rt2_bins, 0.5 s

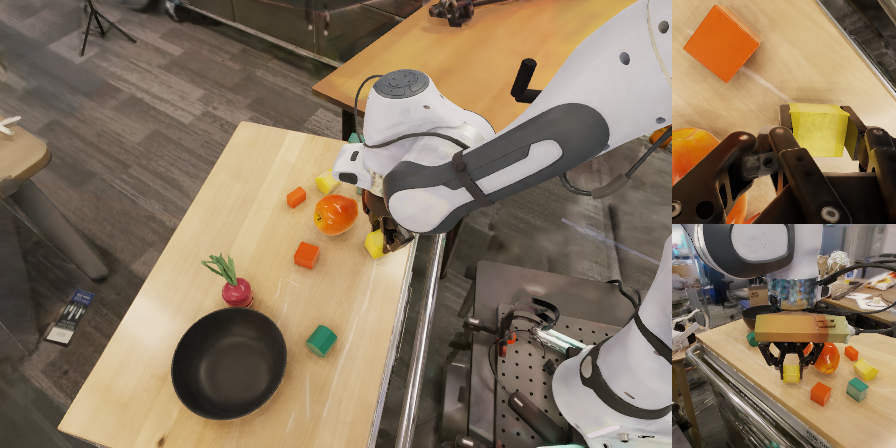R 422 -143 28, -1 0 -100, -69 73 1, 39. Camera 384 329 722, 15 -57 -81, -97 -26 0

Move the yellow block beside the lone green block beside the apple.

0 128 128 128 128 128 129 254
